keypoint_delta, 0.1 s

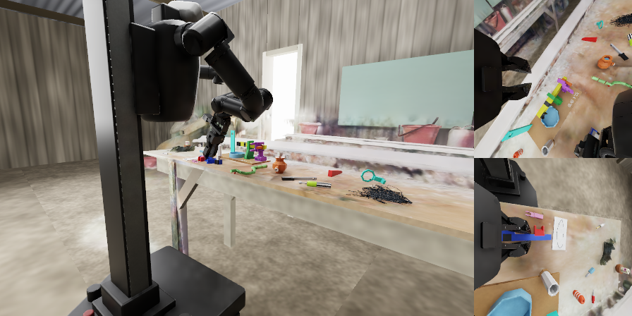R -159 239 1299, -35 87 36, 72 1 69, 18. L 109 11 1365, 46 89 5, -85 42 31, 26. Camera 258, 0 18 98, 100 0 0

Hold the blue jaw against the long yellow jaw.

R500495500510500509490500490 L500500500496502501504498498
